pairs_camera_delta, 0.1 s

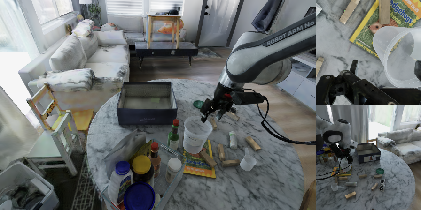R 221 64 643, -23 83 51, -87 6 -50, 87. Camera 586, 5 -79 -61

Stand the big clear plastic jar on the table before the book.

position x=-7 y=+16 z=+10 rotation rx=+0.1 ry=-0.2 rz=+0.1 grip=-4
